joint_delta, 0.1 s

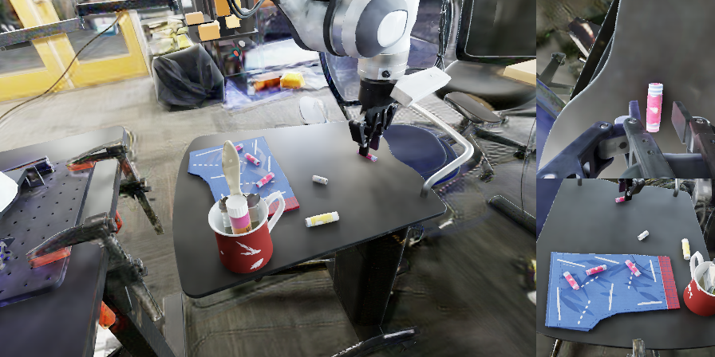R joints -17 72 30 -70 -40 131 -90, 721 58 29, -1 -1 -100, -93 -37 1, 34. Camera 355 -441 414, 18 77 -61, 95 -30 -9

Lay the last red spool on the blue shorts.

R498500501499502501500500
